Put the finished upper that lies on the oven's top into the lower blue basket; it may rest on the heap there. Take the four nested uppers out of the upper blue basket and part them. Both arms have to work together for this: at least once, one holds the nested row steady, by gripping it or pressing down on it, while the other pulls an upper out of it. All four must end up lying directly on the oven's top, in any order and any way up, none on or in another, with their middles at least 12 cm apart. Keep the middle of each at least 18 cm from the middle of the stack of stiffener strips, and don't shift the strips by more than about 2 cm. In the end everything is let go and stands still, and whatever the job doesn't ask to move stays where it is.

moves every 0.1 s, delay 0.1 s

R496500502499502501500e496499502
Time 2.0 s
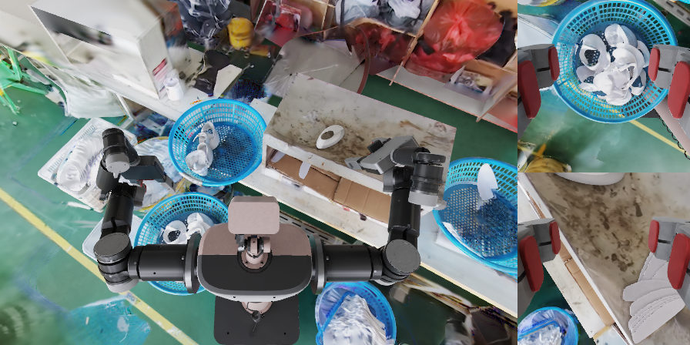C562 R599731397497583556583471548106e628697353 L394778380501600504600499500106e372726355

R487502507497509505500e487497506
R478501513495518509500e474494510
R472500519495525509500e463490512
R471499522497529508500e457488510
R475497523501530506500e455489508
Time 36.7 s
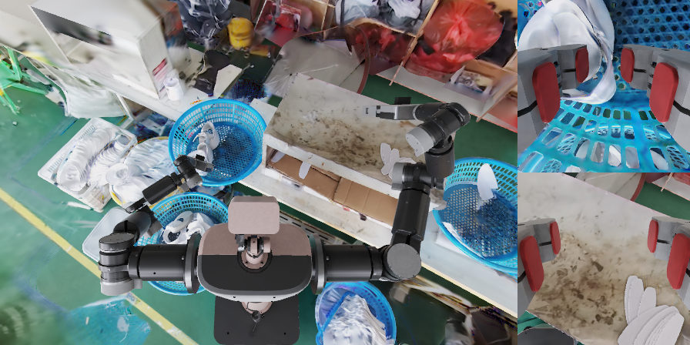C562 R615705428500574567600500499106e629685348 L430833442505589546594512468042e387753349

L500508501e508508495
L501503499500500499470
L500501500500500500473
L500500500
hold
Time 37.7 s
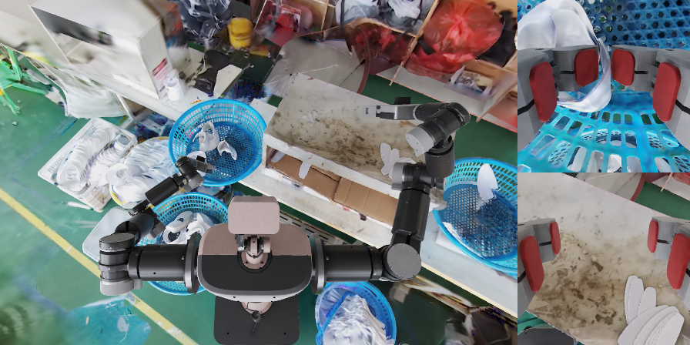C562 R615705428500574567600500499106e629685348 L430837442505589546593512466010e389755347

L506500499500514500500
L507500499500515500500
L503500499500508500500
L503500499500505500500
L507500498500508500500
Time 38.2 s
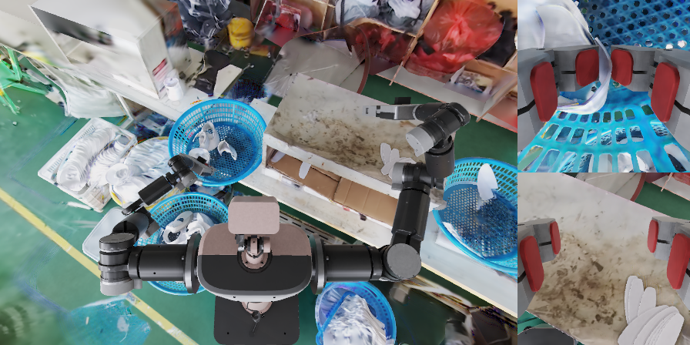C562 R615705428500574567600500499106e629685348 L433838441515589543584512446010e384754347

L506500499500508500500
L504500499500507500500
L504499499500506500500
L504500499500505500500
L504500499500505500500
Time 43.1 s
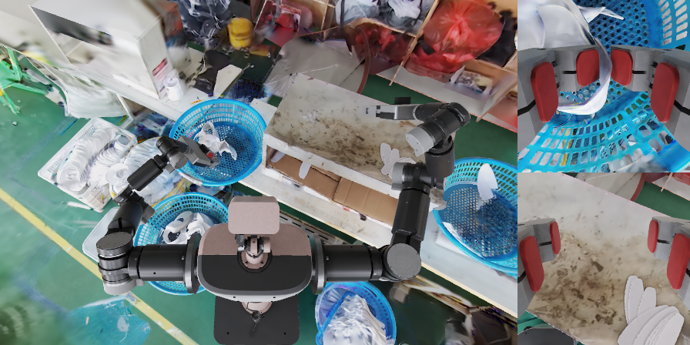C562 R615705428500574567600500499106e629685348 L447809443531587539561514422010e383737355

L573408538513499491500e549471517
L580397530513500490500e553465513
L583392518513501491500e556460507
L581395504512502492500e554459500
L577402491511503493500e550461494
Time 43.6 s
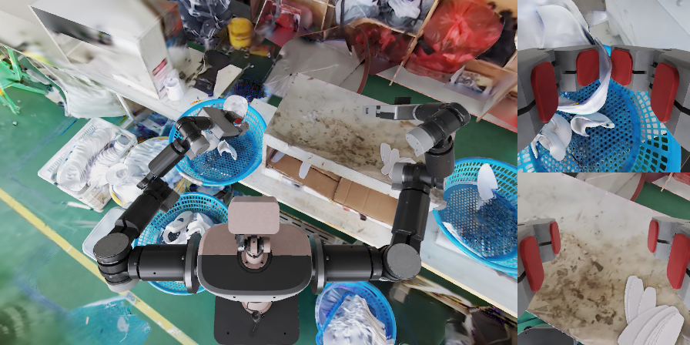C562 R615705428500574567600500499106e629685348 L487758459544569558564521426010e408722361

L565419484509503494500e541467490
L550440482507503496500e531476490
L530465487504502498500e518486493
L512487494e506496497
L502498499
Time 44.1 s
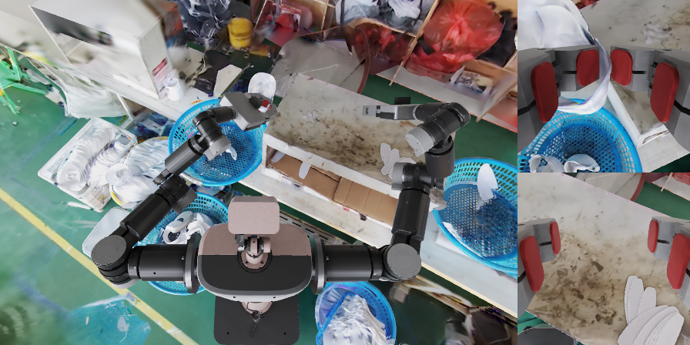C562 R615705428500574567600500499106e629685348 L513726452552557564562526426010e426707358

hold
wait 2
L513500495500501497500e501503500
L544503482498504492500e503504500
L574510465495507488500e507503499
L585518451492508487500e508503498
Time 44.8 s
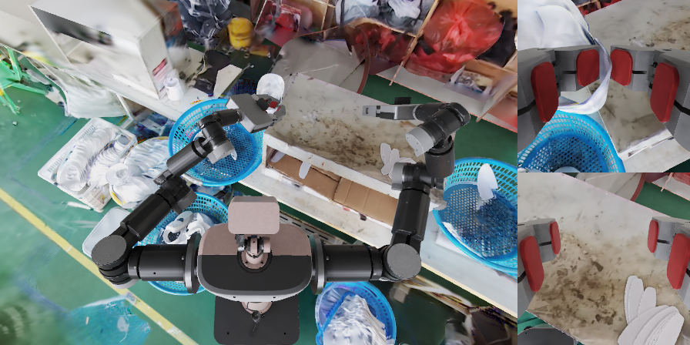C562 R615705428500574567600500499106e629685348 L526725447559553561562519424010e427708358

L574522449491508488500e508504498
L544517465493505493500e504504499
L516509486497502498500e502501499
L503502498
hold
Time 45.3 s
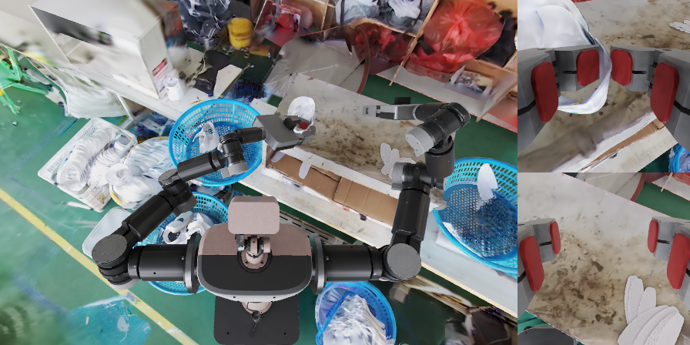C562 R615705428500574567600500499106e629685348 L553733429572550549556501417010e430709357

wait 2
L503505502
L505510503
L503508502
L504508503e510510495
Re500500500 L503506502e507507497
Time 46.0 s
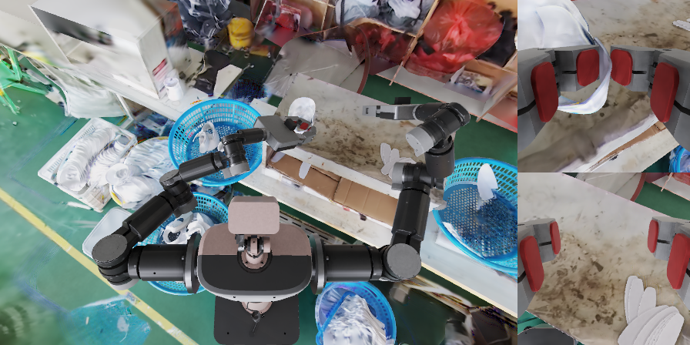C562 R615705428500574567600500499106e629685348 L554735431572550549556501417010e431710356

L505508501
L503506503
L501503500500500500538
L500500500500500500538
L500500501500500500511
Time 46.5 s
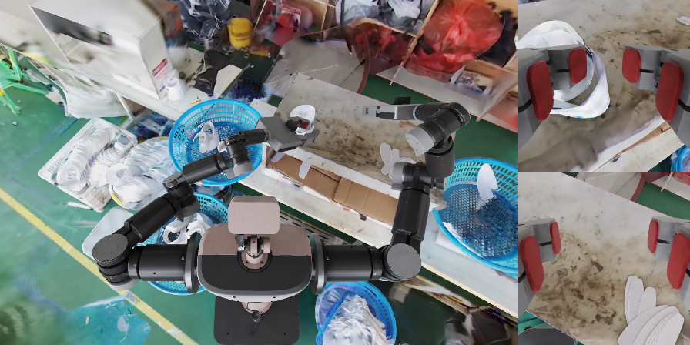C562 R615705428500574567600500499106e629685348 L555738432571550549556501417042e433712355

hold
hold
hold
hold
hold
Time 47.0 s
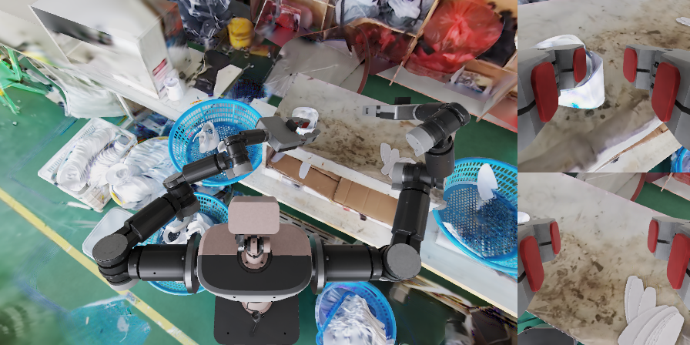C562 R615705428500574567600500499106e629685348 L555738432572550549556501417047e433712355

hold
hold
hold
hold
hold
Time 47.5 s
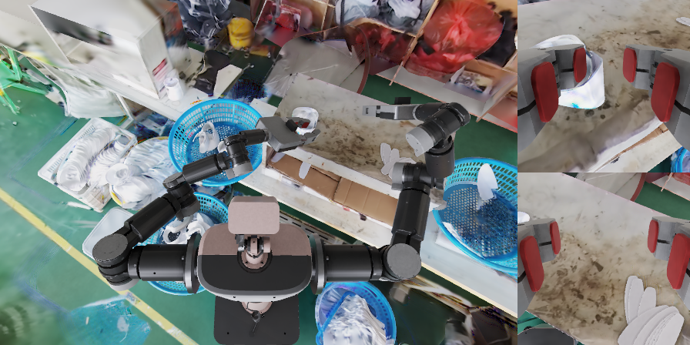C562 R615705428500574567600500499106e629685348 L555738432572550549556501417047e433712355

hold
hold
hold
hold
hold
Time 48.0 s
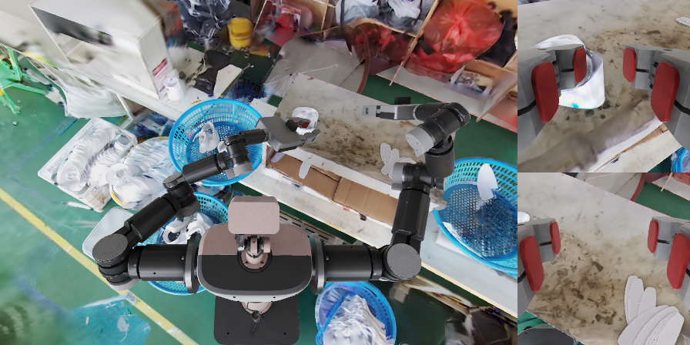C562 R615705428500574567600500499106e629685348 L555738432572550549556501417048e433712355

hold
hold
hold
hold
hold
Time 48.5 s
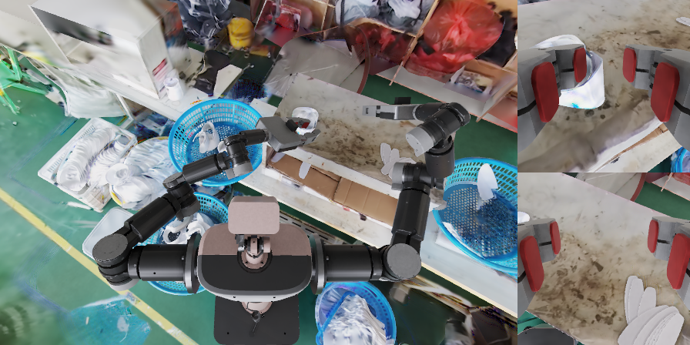C562 R615705428500574567600500499106e629685348 L555738432572550549556501417047e433712355

hold
hold
hold
hold
hold
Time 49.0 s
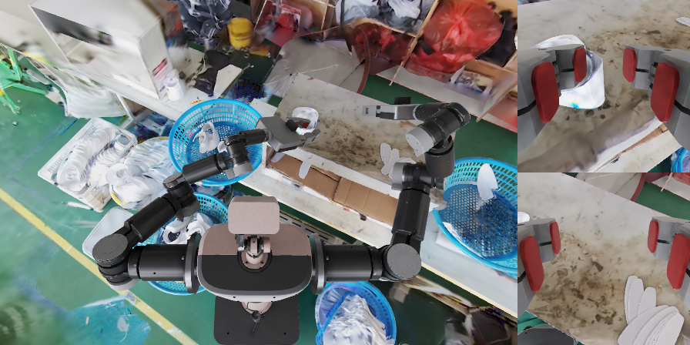C562 R615705428500574567600500499106e629685348 L555738432572550549556501417048e433712355

hold
hold
L500500500500500500505
hold
hold
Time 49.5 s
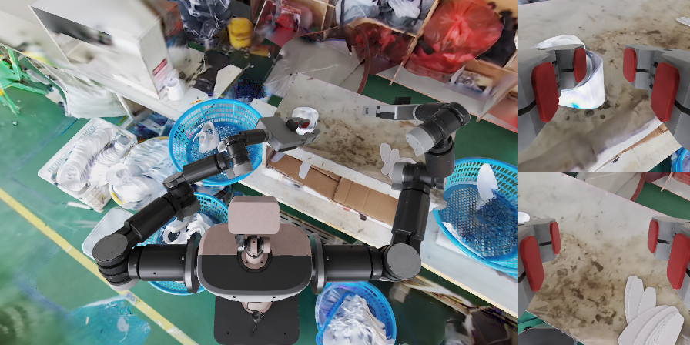C562 R615705428500574567600500499106e629685348 L555738432572550549556501417048e433712355

hold
hold
hold
hold
hold
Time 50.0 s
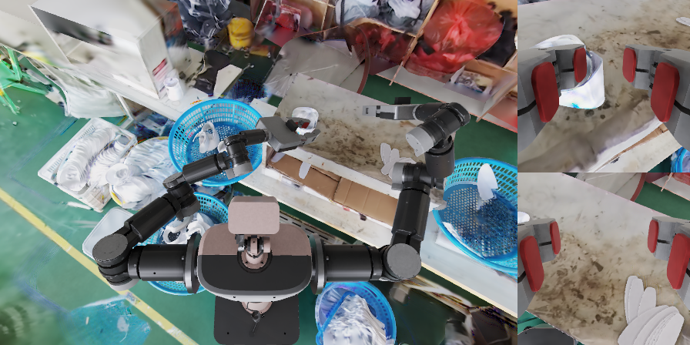C562 R615705428500574567600500499106e629685348 L555738432572550549556501417048e433712355

hold
hold
hold
hold
L498494498500500500507
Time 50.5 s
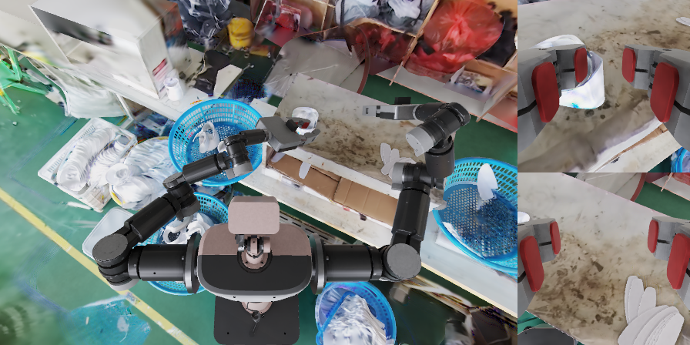C562 R615705428500574567600500499106e629685348 L555738432572550549556501417047e433712355

L496489497500500500505
L496488497
L496487497
L495487497
L494487496500500500540
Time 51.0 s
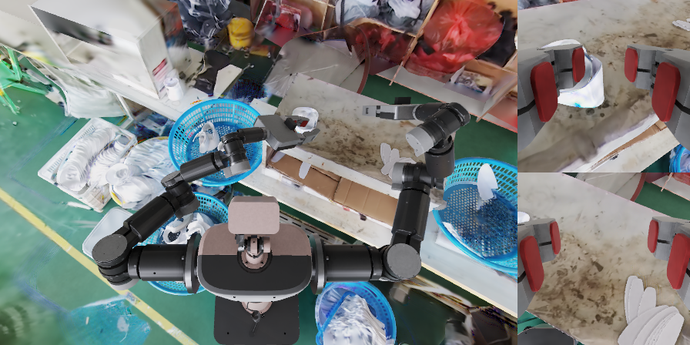C562 R615705428500574567600500499106e629685348 L554734430571550549556501417051e432710356

L493489496500500500540e500502500
L492489495500500500529e500504500
L493490494500500500516
L492490495500500500505
L494492496
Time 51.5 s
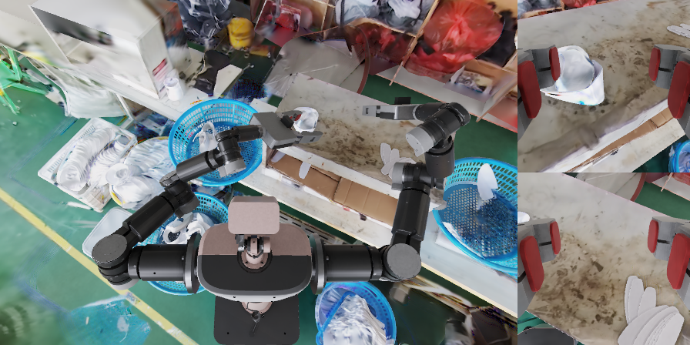C562 R615705428500574567600500499106e629685348 L549727428571550549556502417106e431710356

L497496498
hold
hold
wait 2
L490501507499497499500e498504501
L463504525495489499500e493511503
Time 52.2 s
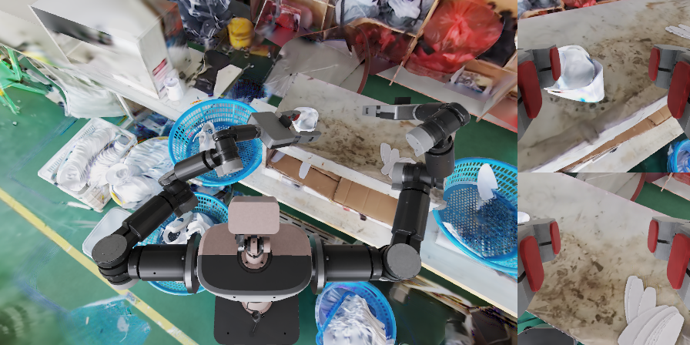C562 R615705428500574567600500499106e629685348 L548726427571550549556501417106e430710357

L429508545491481498500e488517504
L401514554488474496500e484524505
L390520550487471495500e483526503
L397523538488474496500e485522502
L431518520492483497500e491514500
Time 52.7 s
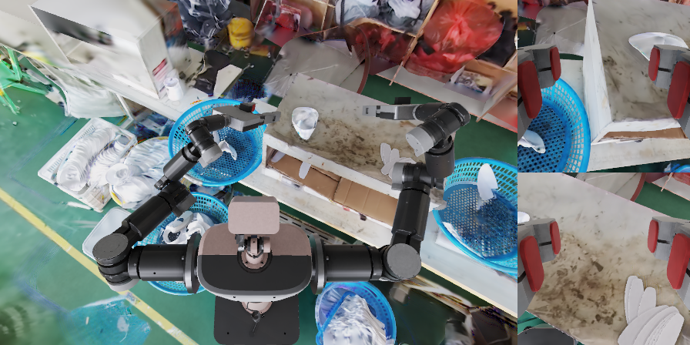C562 R615705428500574567600500499106e629685348 L502732451549558565585484449106e423719359

L473507507497493499500e496507500
L496501501
hold
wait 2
L497508503499498500500e500505499
L489529512497493500500e499512498
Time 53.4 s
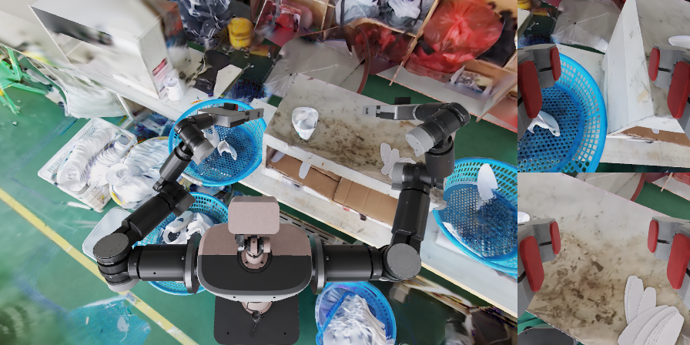C562 R615705428500574567600500499106e629685348 L489736454543560567590480460106e421724358

L479556520494487501500e498522497
L469579522493482502500e497529494
L464593519494480504500e497536491
L462603512495481506500e498539487
L466602503496484506500e498539484
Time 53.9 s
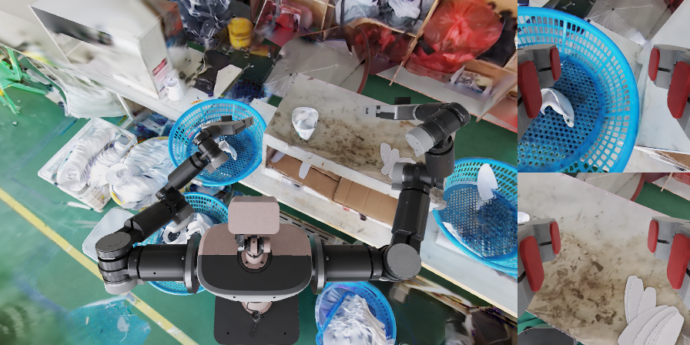C562 R615705428500574567600500499106e629685348 L475772464521568571598481490106e420737355

L472598493498488507500e498538481
L481586486500492506500e498534480
L489574481500496505500e498529481
L496555482500499504500e500520485
L498531488e501510491
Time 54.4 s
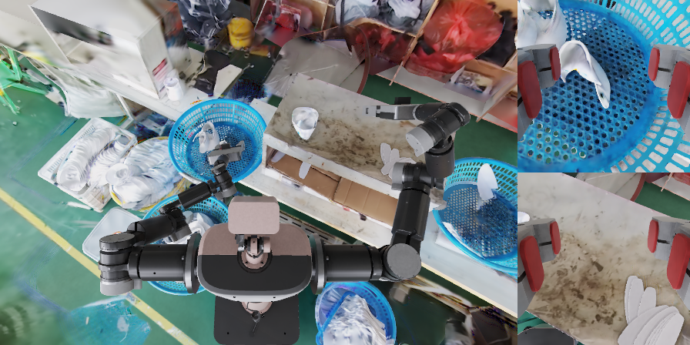C562 R615705428500574567600500499106e629685348 L464815461502570572599490508106e418754346

L500512495e501503497
L500503499
hold
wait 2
R496502502e497500502
R485507507498502502500e489499506
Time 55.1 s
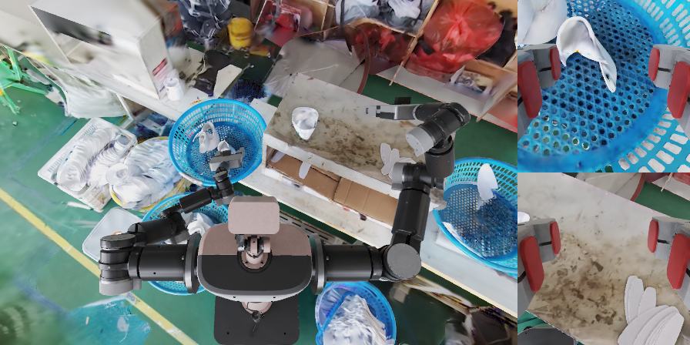C562 R614705428500574567600500499106e628685349 L464824457501570571599491508106e418757344

R471512512495504504500e478497510
R460519515493505505500e467496513
R451524516492507504500e459497514
R446527515492509503500e452496512
R443529512493510501500e447497510
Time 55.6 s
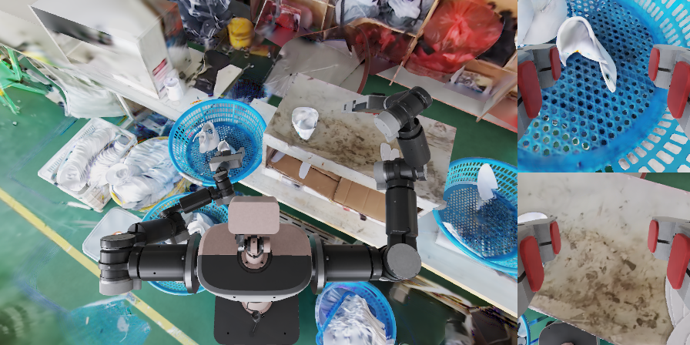C562 R595715435501581558599507488106e613684354 L464824457501570571599491508106e418757344

R445528508495511499500e444498505
R449526505497511497500e444499500
R454522502499511496500e445499495
R459517499502510495500e449499491
R466512498503509495500e456500489
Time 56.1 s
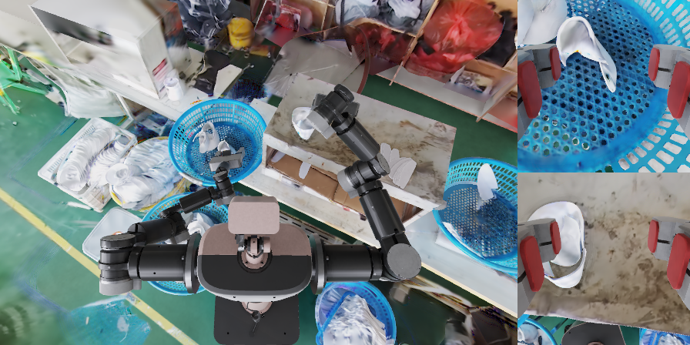C562 R571727439514584552595504468106e586682355 L464824457501570571599491508106e418757344

R473506498504507496500e462499487
R482504497503505497500e474501490
R490501498502502498500e485500493
R496501498e495501498
hold
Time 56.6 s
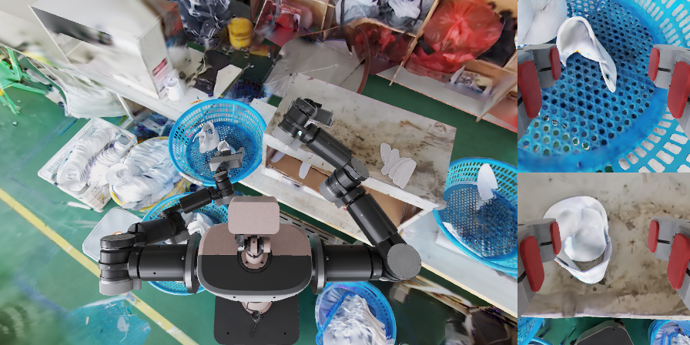C562 R558730439525580555590501457106e569682350 L464824457501570571599491508106e418757344

hold
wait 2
R502506502500502500460
R503511504500504500460
R504513504500504500479
R503513503500504500486
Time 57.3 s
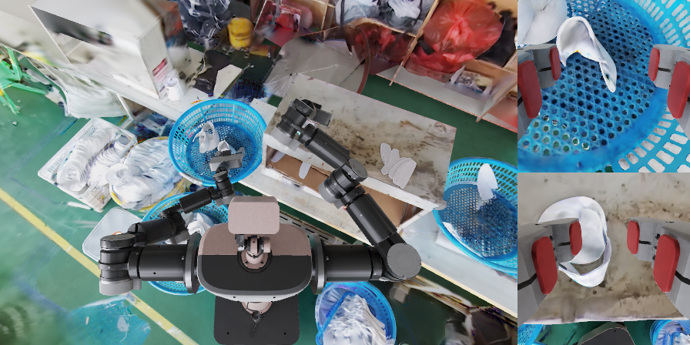C562 R559733440528579554589501454040e568683350 L464824457501570571599491508106e418757344

R503513504500502500519e500503502
R503513504e505507506
R503513504499500500506e504509506
R501508502e500504502
R501507502
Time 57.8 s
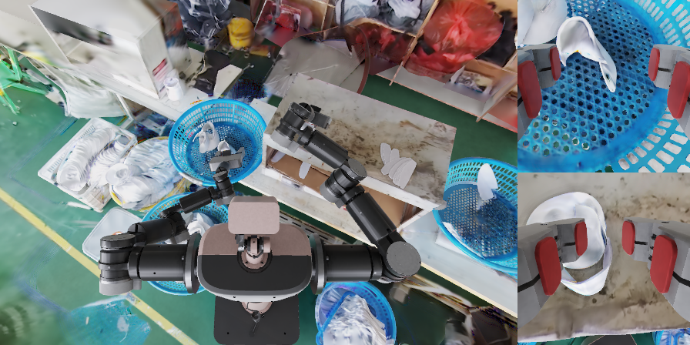C562 R560739442529579554587501451045e570687352 L464824457501570571599491508106e418757344

R502509503
R502510503500500500505
R502509503
R501506502
R500502500500500500469
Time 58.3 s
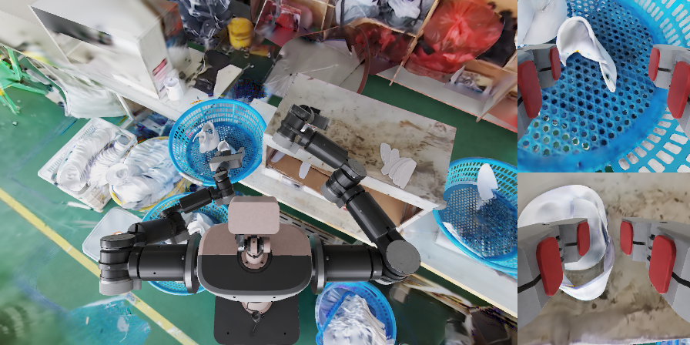C562 R561744443529580553588501452041e571690354 L464824457501570571599491508106e418757344

R500500500500500500471
hold
hold
hold
hold
